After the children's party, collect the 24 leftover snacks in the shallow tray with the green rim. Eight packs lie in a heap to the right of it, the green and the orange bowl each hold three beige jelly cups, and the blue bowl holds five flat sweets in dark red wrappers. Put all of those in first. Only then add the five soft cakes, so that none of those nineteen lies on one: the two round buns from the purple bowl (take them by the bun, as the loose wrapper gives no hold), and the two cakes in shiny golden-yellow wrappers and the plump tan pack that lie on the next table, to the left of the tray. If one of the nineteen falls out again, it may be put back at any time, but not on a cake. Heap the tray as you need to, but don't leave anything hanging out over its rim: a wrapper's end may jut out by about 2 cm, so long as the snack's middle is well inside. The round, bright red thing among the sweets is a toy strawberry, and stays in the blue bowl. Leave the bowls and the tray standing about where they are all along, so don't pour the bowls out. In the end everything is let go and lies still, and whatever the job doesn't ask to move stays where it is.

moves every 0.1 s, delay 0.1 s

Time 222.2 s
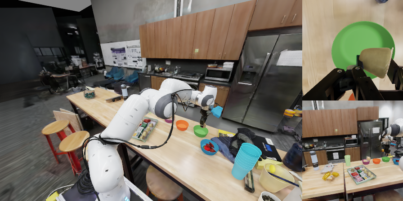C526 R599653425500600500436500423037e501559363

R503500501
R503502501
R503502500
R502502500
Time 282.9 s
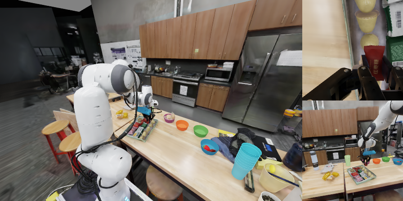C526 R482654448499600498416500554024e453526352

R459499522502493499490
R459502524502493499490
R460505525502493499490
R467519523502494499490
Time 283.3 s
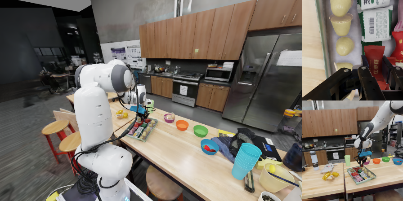C526 R469654453500600498412501547024e451527355

R475532520502495500490
R482538517502496500490
R490538514502497500490
R495534512
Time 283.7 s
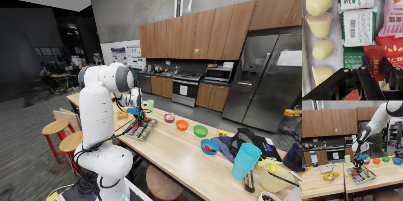C526 R463662455500600498410501543024e451529360

R497525510
R498518510
R498510509502500500517
R499504509503501500517
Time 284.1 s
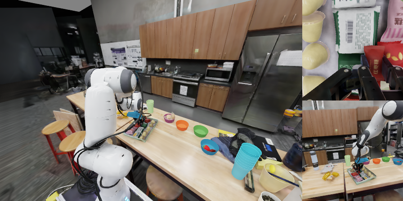C526 R462670456500600498409501542024e453532365

R499500508503501500517
R499499508503500500510
R499499507
R499499507
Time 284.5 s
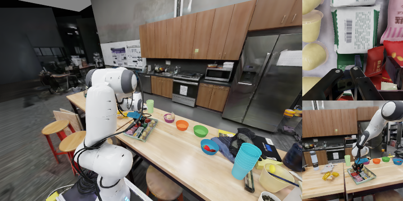C526 R462671457500600498409501542041e453532366

R499499505
R499500503
R499500502
hold
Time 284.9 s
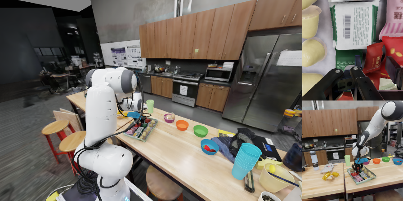C526 R462670458500600500409500542041e453532366

hold
hold
R500479500
R500457500
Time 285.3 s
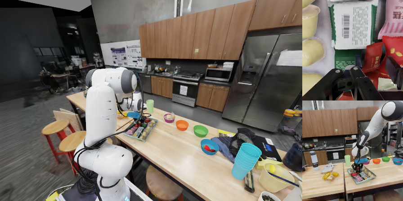C526 R462670458500600501409500542041e453532365

R512443492499502500500
R523435482498505500500
R534447473498506501500
R539463468499506502500
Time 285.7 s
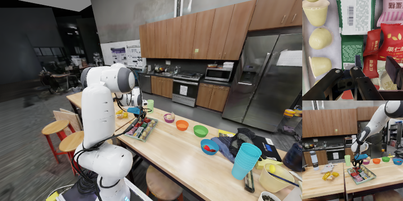C526 R467655459502600501411501546041e452529359

R539478466499505502500
R539489463498504502500
R538492463498504503500
R535492464498504503500
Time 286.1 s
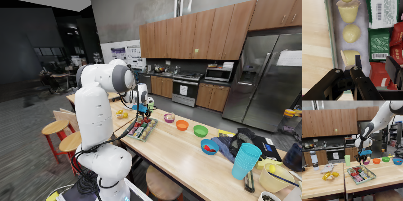C526 R479651454503600501414502550041e452526353

R536490465499504503500
R536489465499504503500
R534489465499504503500
R534489465499504503500
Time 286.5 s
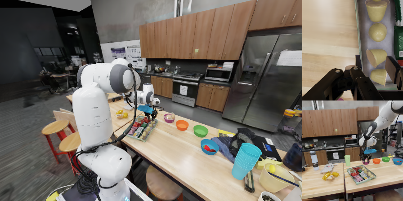C526 R494650446503600501417502556041e454525350

R534489466499504503500
R532490467500504503500
R533490467500504503500
R533490467500504504500
